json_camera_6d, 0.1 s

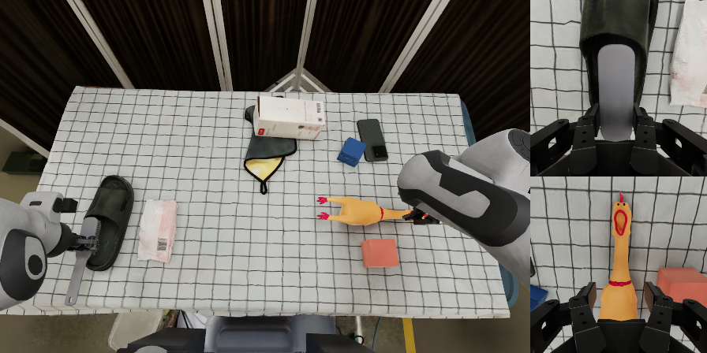R 362 71 735, -11 36 93, 1 93 -36, 55. L -449 174 712, -1 36 93, 100 0 2, 34. Camera 835, 1 -36 -93
{"right": {"position": [0.362, 0.071, 0.735], "rotation": [0.994, 0.031, 0.106, 0.009, 0.934, -0.357], "gripper": 0.055}, "left": {"position": [-0.449, 0.174, 0.712], "rotation": [-0.009, -0.932, 0.362, 1.000, -0.003, 0.016], "gripper": 0.034}}

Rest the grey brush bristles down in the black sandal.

{"right": {"position": [0.362, 0.071, 0.735], "rotation": [0.994, 0.031, 0.106, 0.009, 0.934, -0.358], "gripper": 0.055}, "left": {"position": [-0.452, 0.180, 0.732], "rotation": [0.026, -0.932, 0.363, 1.000, 0.029, 0.003], "gripper": 0.000}}
